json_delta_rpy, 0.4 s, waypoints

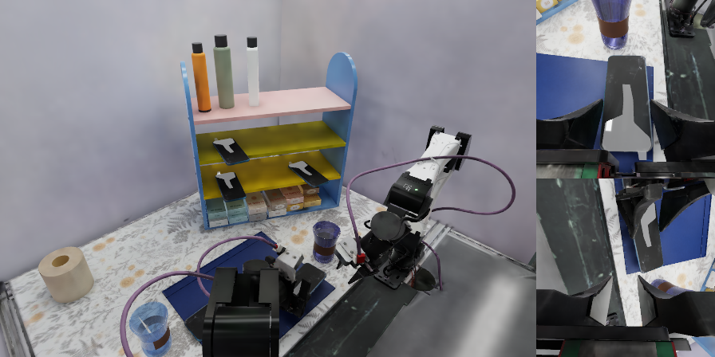R 48 -53 129, 35 55 -75, 93 -16 32, 38. L 145 17 50, 7 -95 -31, -100 -9 4, 74. Camera -201 457 750, 60 -59 -54, -70 -71 0

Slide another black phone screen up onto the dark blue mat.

{"right": {"position": {"x": -10.1, "y": 18.6, "z": -15.8}, "rotation": {"roll": 2.1, "pitch": 3.7, "yaw": 2.8}}, "left": {"position": {"x": -6.9, "y": -2.2, "z": -6.2}, "rotation": {"roll": -2.8, "pitch": -2.1, "yaw": -4.2}, "grip": 0.58}}
